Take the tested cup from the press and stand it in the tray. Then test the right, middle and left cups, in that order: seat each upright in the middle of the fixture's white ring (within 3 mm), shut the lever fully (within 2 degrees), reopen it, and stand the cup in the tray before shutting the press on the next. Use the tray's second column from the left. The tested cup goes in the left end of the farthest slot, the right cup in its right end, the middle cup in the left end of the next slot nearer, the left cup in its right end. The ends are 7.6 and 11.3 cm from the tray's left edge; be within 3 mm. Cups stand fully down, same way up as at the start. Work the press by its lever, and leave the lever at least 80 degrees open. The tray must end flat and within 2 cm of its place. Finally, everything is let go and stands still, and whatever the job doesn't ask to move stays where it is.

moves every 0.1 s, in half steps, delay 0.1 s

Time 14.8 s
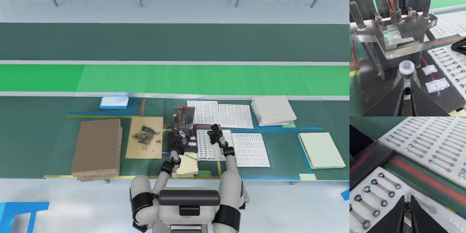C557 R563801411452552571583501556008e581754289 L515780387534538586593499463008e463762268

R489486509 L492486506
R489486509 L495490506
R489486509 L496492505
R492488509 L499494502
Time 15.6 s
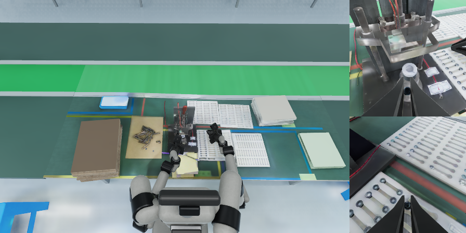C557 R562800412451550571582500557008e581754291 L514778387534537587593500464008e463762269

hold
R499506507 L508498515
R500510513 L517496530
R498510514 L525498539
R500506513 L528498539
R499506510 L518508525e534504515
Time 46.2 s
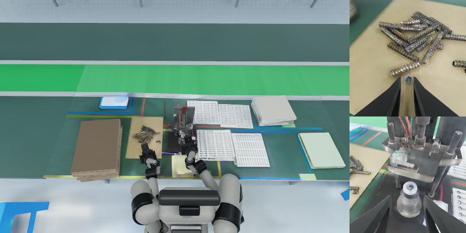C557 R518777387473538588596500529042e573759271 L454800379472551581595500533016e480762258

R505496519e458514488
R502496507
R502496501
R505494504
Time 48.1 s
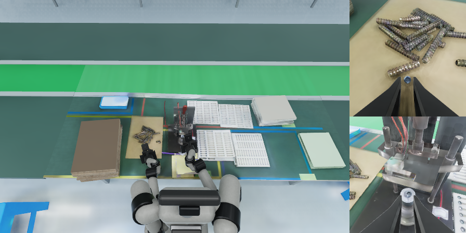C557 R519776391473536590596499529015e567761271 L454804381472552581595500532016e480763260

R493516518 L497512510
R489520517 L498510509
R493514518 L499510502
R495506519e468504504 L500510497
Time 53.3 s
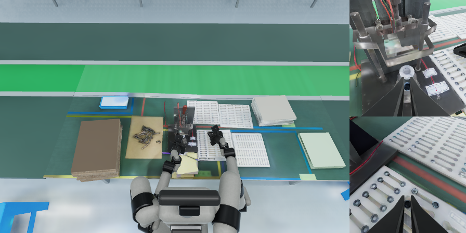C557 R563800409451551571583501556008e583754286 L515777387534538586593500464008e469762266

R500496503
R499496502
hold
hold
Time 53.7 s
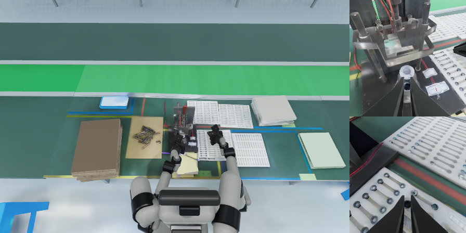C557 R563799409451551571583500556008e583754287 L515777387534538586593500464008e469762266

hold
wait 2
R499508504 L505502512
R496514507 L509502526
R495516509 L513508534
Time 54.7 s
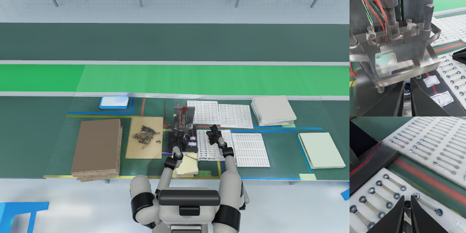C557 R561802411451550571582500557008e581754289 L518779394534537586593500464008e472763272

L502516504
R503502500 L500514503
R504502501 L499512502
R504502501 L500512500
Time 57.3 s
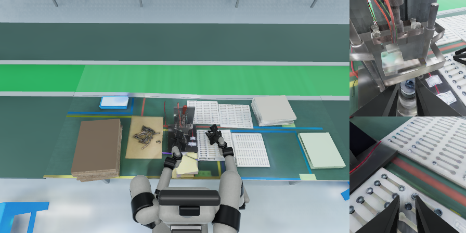C557 R562802411451550571582500557020e581754289 L516778392534537587593500464020e471763271

L495486472
L499488486
L501488493
L503490497
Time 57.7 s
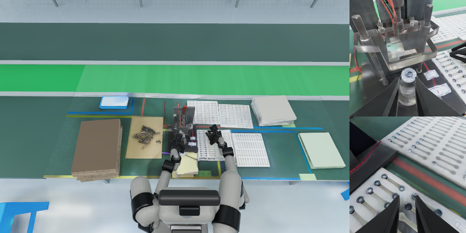C557 R562802411451550571582500557020e581754289 L515777389534537586593500463020e469762267

L504490498
L504490498
L504490498
L500492500
hold
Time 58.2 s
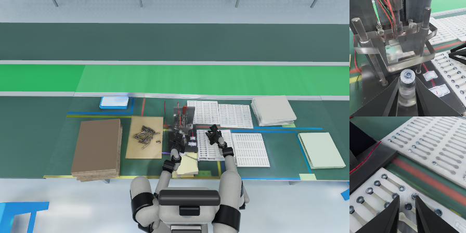C557 R562802411451550571582500557020e581754289 L515776389534537587593500463020e469762267

hold
hold
R502468494500498500534 L479490485
R502436488498496499534 L456482468
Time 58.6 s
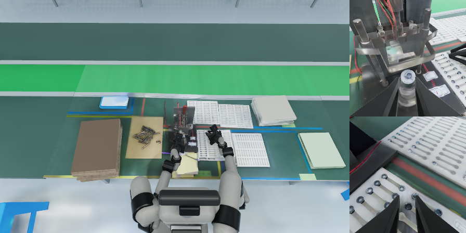C557 R561801411451551571582500557032e583753289 L514775388534536587593500464020e468762266

R492392488497480500522 L428500476494500500500
R480374486494468500505 L424528488489502501500
R471360488493462502500 L418540499489502504500
R470350493494460500500 L423536498489502504500e461494493
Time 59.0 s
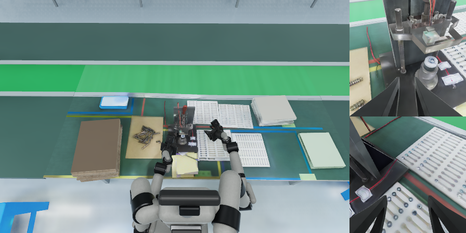C557 R558778408439552560572503570054e591748290 L498778385532541585594500465020e462761261

R469352490494460500500 L422534500489502504500e459492499
R473352488494462500500 L421532501490504502500
R471352488494460500500 L429528503492502501500
R471352488493460499500e541406563 L439528501492502501500
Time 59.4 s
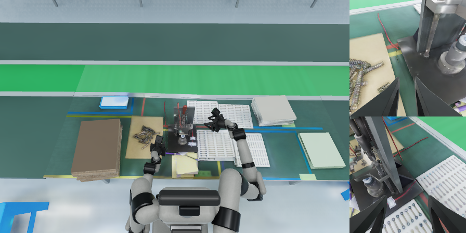C557 R552750406425553540551507586054e600734300 L481783386530547583594501465020e457760260

R462352492493460499500 L460522501494502500500
R457362492492460501500 L467516501496502502500
R424394507493460502500 L489510501e479494506
R392422519493460502500 L487506503e479494506
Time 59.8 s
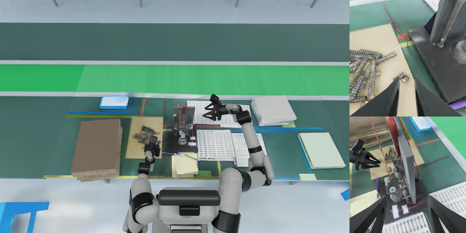C557 R543724406418555516526511596054e601718314 L475787385531551580593499464020e454760260

R372456518496470502500 L492502504
R376474514499482502500 L495494506
R404490508499492502500e458484538 L499494504
R427504506e468490525 L499494504
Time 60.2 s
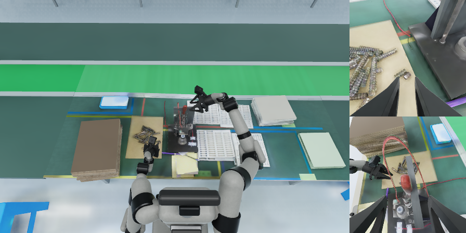C557 R520719409416554502511513599054e593710326 L474788385531551580593500464020e452759260

R465502502 L499496504
R489500501 L499496504
R496502473511500499500 L497496503
R496506449524500499500
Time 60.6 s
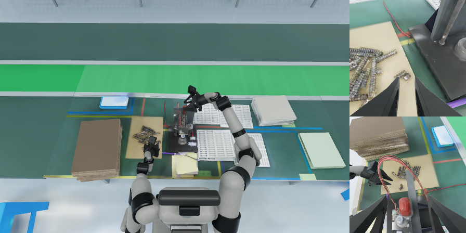C557 R515718409416555505512510599054e592712325 L474788385531550580593500464020e452759260

R497514432534498500500 Le485496506
R509528442537502500500 Le482494506
R504544436557500498500
R501558430576500496500
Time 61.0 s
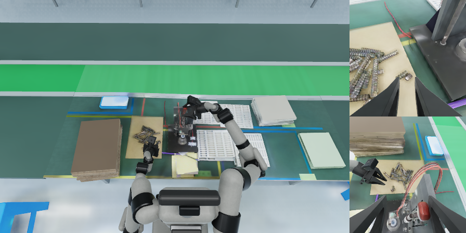C557 R515720396416548527511468594054e600724309 L474787385531550580593500464020e450758261

R502578429586500497500
R503592432588500495500e534550369
R502604444588500495500e515542392
R500608456590500495500
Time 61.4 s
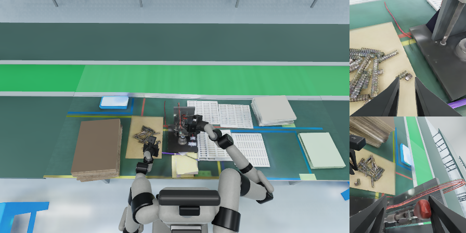C557 R515730387417525550511419558054e604735292 L474787385531550581593500464020e450758261

R501600474579500496500 Le485494506
R501592490567500498500 Le482494506
R500558500543500499500
R497536503522502502500
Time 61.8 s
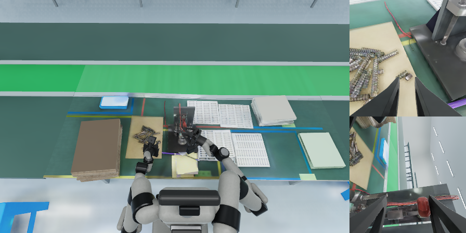C557 R515747384417501556508401513055e599743283 L473787385531550581593500464020e448758261

R499516502507502501500
R497512500e502496504
R498512499e507494504
R498512499
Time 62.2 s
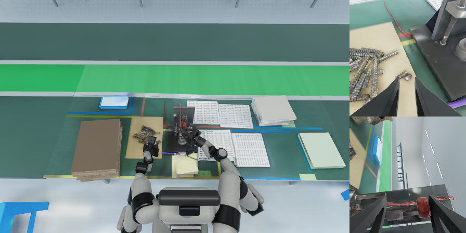C557 R514747384417496556510401509055e597745283 L474787385531550581593500464020e448758261

R502512501
R503512500
R503510503
R503508503
R503478503498502499487
R503448503498502499487
R502424504491500498492
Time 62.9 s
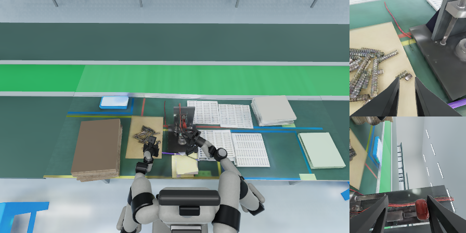C557 R515745385418499557509401511041e599743284 L474787385531550581593500464020e448757261

R498408506489498501500
R496406517465498502500
R498408530442498504500e543432552
R500406544435498503500e538422573
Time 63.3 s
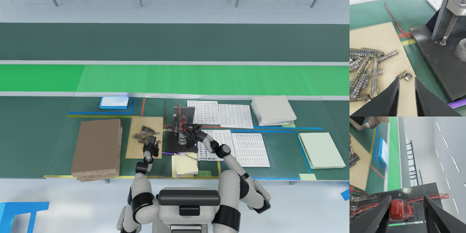C557 R515733388418514555510409540042e603736289 L474787385531550581593500464020e448757261

R499412554433498502500
R497430563431498502500
R496436570431498505500
R495448577432500506500e465438604
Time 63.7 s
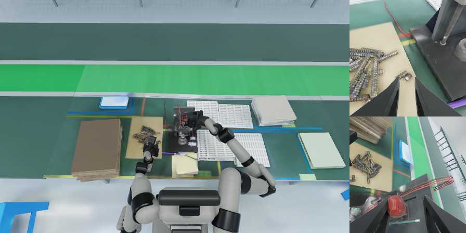C557 R516723399418541540510442581042e605723305 L474787385531550581593500464020e448757261

R493456577434500504500e452432604
R494466563451500503500
R490470546466498503500
R513470519485498506500
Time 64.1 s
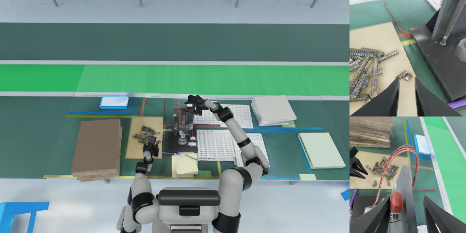C557 R517721412418552522511478597042e599714319 L474787385531550581593500464020e448757261

R538468501
R554472470505510504500
R553484443503518505500
R527518408498536512500
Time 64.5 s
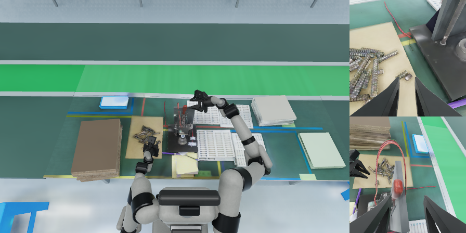C557 R526715408417549527518479596042e602714314 L474787385531550581593500464020e448757261

R512546392496552515500
R484592401493556515500
R474622428493556515500e521534419
R471630450495556519500e527484449
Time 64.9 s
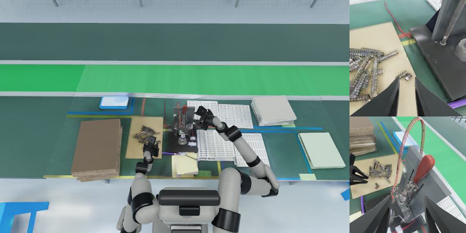C557 R526734391432542560561487578042e608726296 L474787385531550581593500464020e448757261

R476616457498558514500
R480608468501558514500
R472606474500556518500
R474606481500554521500
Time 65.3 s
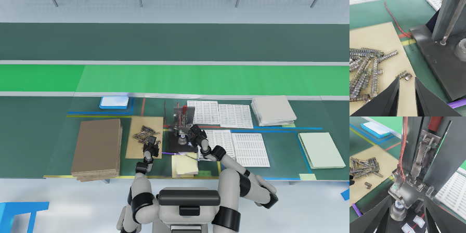C557 R523758385458539582587491549042e598740283 L474787385531550581593500464020e448757261

R479606488499554520500
R477582502496536517500
R479554519497520513500
R493508539508510506500e435526493
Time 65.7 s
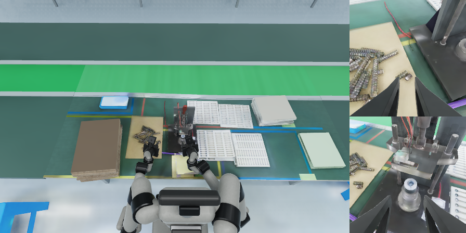C557 R519776384472540587595499531042e579757272 L474787385531550581593500464020e448757261

R498496537507506504500e437524491
R493498520503502505500
R494502513
R499494510e475508492
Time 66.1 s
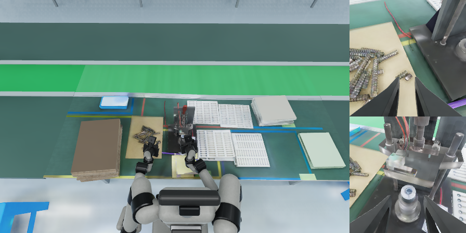C557 R519778388474538589596499529042e571760271 L474787385531550581593500464020e448757261

R501486508e478506492
R502488504
R500484506
R500482506
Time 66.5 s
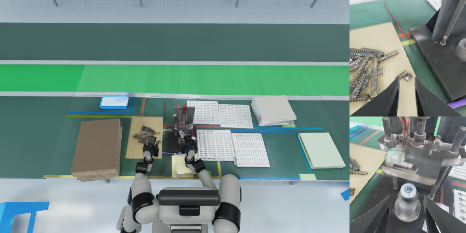C557 R519779389474538589596499529042e569760271 L474787385531550581593500464020e448757261

R500482506
R502488504
R500494503
R500496503
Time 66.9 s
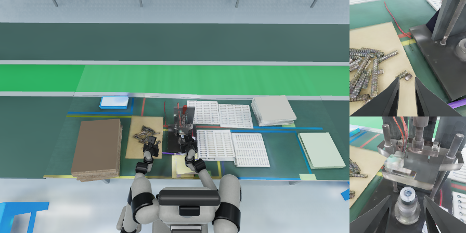C557 R519777389474537589596499529042e569760271 L474787385531550581593500464020e448757261

hold
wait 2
R499502502500500500474
R499504504500500500474
R497510510500500500485e467508493
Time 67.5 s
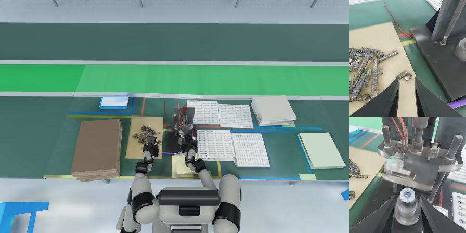C557 R519776390474536589596500528014e567761271 L474787385531550581593500464020e448757261

R497512516e457510492
R494518516
R493520518
R496518517
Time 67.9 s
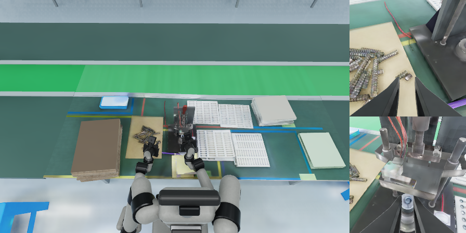C557 R517779393473537589596501529015e562762271 L474787385531550581593500464020e448757261

R499508517e469504503
R498510512e467504496
R499518504
R499520502
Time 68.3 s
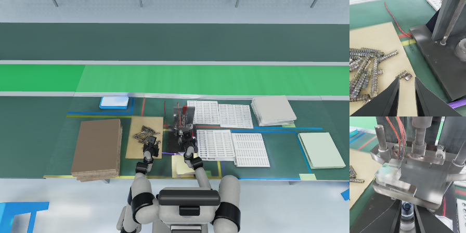C557 R517779395473536589596500529015e558762271 L474787385531550581593500464020e448757261

R500516500
R498510499e485502493
R498508499e485502493
R498508499
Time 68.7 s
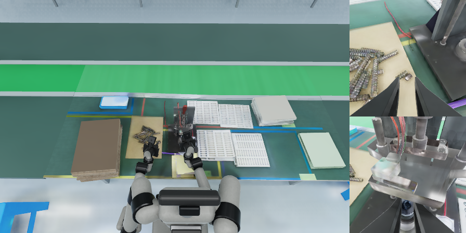C557 R517781396474536589596500528015e557763271 L474787385531550581593500464020e448757261

R498504499
R500504500
R500504500
R500504500
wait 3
R500502500500500500492
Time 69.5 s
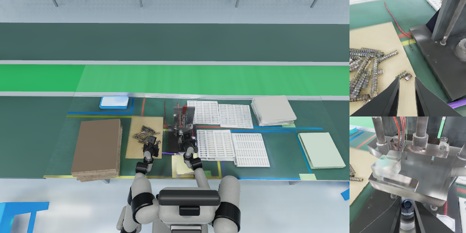C557 R517781396474536590596500528015e556763271 L474787385531550581593500464020e448757261

R500504497500500500492
R501502498500500500495
hold
hold
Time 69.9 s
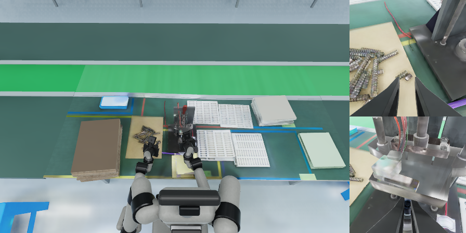C557 R517781396473536590596500529008e557763270 L474787385531550581593500464020e448757261

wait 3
R502490491500498500500
R504478485498494499500
R517466464498488499500
R528460451500486500500
R568486453496484499500
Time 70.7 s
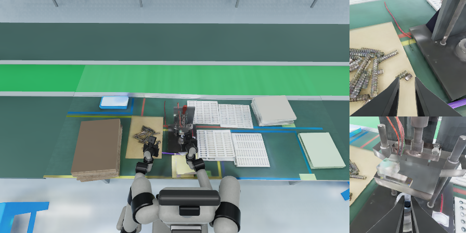C557 R521776390469536588594499533008e562762266 L474787385531550581593500464020e448757261

R598514464491482498500
R620524494491484495500
R604520509491482498500
R599522534493482496500e569482537
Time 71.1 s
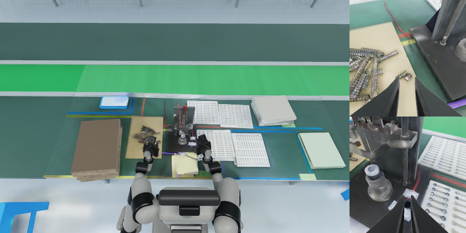C557 R544781387461543582590500543008e573759262 L474787385531550581593500464020e448757261

R598524554493482496500e570478559
R597520565495482496500
R600516568495484496500
R576520559497486497500
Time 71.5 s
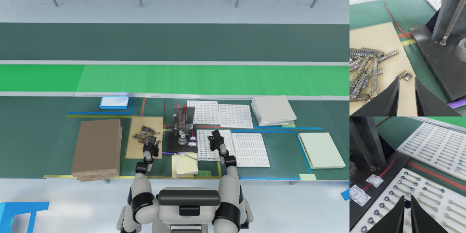C557 R565789397454549574585501552008e584755272 L474787385531550581593500464020e448757261

R556520555497488497500
R521524546500492500500
R499530541
R484524531
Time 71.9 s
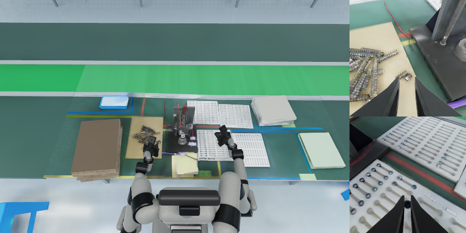C557 R575795406452551571583500556008e588752282 L474787385531550581593500464020e448757261

R481518523
R486506517
R489498517
R487492513
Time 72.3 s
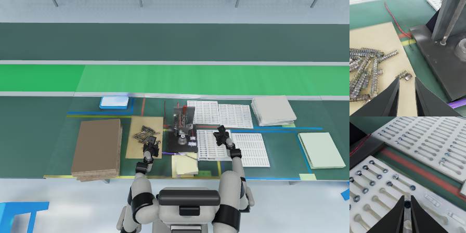C557 R574800408452551571583501556008e586752286 L474787385531550581593500464020e448757261

R488492508
R489492507
R489492507
R489492507
R489492507
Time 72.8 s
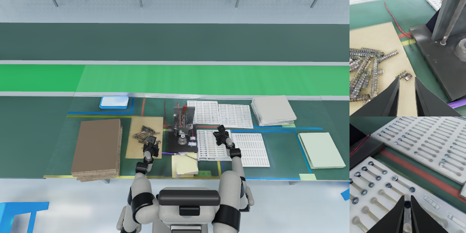C557 R573800408452551571583501556008e586752287 L474787385531550581593500464020e448757261

R493494505
R497496503
hold
hold
